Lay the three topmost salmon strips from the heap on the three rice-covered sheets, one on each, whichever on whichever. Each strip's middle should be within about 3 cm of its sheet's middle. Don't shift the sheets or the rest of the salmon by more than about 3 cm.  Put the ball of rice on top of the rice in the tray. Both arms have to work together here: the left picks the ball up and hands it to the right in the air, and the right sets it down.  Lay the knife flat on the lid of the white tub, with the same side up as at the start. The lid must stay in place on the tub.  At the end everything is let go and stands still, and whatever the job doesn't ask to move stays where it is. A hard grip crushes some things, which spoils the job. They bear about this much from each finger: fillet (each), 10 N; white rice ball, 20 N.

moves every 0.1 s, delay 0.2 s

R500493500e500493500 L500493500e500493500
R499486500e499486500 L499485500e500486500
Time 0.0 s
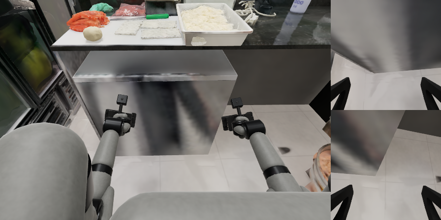C547 R585660380512566574597478504089e576606262 L447656382488563576598520498089e456607263

R499481500e499481500 L499480500e500480500
R499479500e499479500 L499478500e500478500
R499478500e500478500 L499477500e499478500
R500477500e500478500 L499477500e499478500
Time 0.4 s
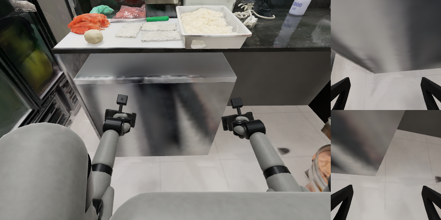C546 R584656383512566574598478503089e575603266 L446653386489563576598520497090e455603267

R500477500e500478500 L500477500e500478500
R499478500e499478500 L499477500e500478500
R499479500e499478500 L499477500e500477500
R499478500e499478500 L499477500e500478500
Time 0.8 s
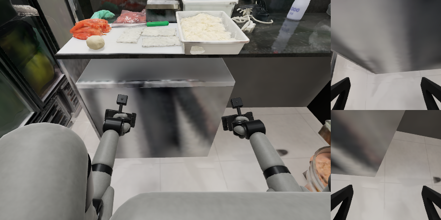C547 R582657382512566574598478503089e572604264 L444654385489563576598520497090e452604266

R499477500e500478500 L500477500e500478500
R500478500e500478500 L499477500e499478500
R500478500e500478500 L499477500e499477501
R499478500e499478500 L499477500e500478501
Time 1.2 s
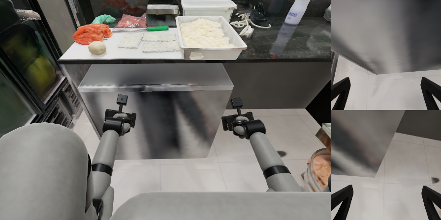C546 R584655385512566574598478503089e575602268 L446652388489563576598520497090e455602269

R499477500e499478500 L499477500e500478500
R500480500e500480500 L500479500e500480501
R500488500e500487500 L499486500e500487501
R499494500e499494500 L499493501e500493501
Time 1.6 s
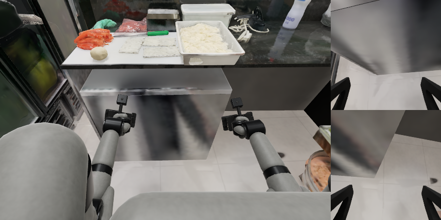C546 R582656380512566574598478504089e573603263 L444652383489563576598520498090e453603264

R499497500e499498500 L499497501e500497501
Re500499500 L499498500e499499500
Re500499500 Le500499500
hold
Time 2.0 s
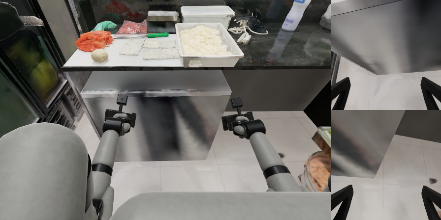C546 R585656382512566574598478503089e575603264 L447653385489563576598520497090e455603266

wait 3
R492490500498496498460 L497490498497504502481
R484481500496492497460 L495482496495507503481
R471467500494486494470 L490468492492513506490
R465457502492482492491 L489458491490517507500
R461450503492479491500 L485451491489519509500
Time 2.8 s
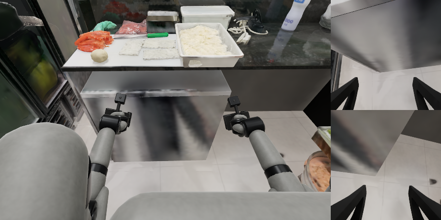C546 R580653381509569572596476511049e578601265 L444649383491567573597523490069e450601266

R465449503492480489500 L483451491488519510500
R466449502492480489500 L485453489487519510500
R464449502492480490500 L484452489487519509500
R465447503492480490500 L483451489488519509500
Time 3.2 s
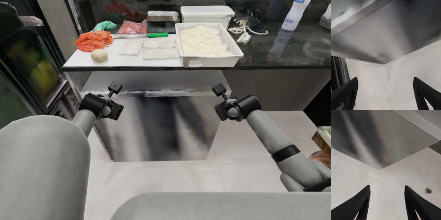C546 R563636381497578563586470541044e586592272 L440632379501578562588529462070e431588267

R464446503492480490500 L482450488488519510500
R464446504492480490500 L483450488488519510500
R466448503492481490500 L483449489488519509500
R466448503492481490500 L482448491489519510500
